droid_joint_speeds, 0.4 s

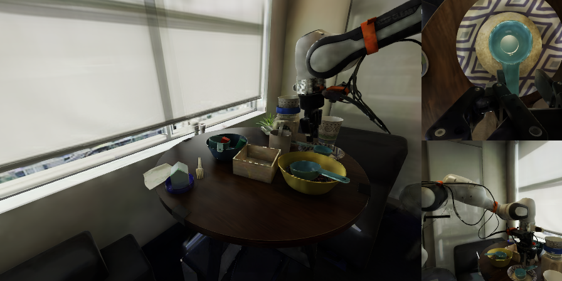R joints -23 10 12 -104 -9 106 -4, 557 -136 84, -14 -7 -99, 3 100 -7, 41. Camera 373 545 350, 69 -62 -38, -69 -72 -8

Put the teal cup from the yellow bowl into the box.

[0.09, -0.37, 0.07, -0.41, 0.16, 0.17, 0.26, 0.55]
